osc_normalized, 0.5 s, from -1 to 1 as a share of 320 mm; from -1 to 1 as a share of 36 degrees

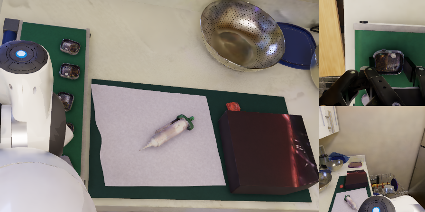R 496 11 63, 0 2 -100, 100 -6 0, 46. Camera 145 -9 859, 49 -30 -82, -16 -96 25

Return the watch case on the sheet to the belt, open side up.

[0.000, -0.001, 0.001, -0.002, 0.008, -0.002, 0.85]
